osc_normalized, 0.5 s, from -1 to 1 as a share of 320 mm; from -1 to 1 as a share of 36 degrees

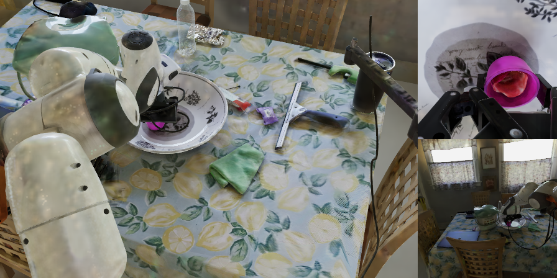R 694 -338 41, 23 -14 -96, 50 87 -1, 60. Camera -213 -7 966, 60 -33 -73, -49 -87 -1

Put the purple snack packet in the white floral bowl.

[-0.001, 0.000, 0.016, 0.005, 0.004, 0.001, -1.00]
